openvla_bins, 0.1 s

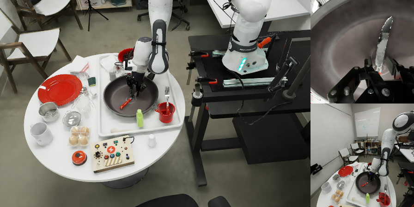R -124 -59 1392, -22 77 60, 81 49 -33, 36. Camera 1072, -1 -63 -78

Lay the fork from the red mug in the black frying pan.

128 128 128 128 128 128 103
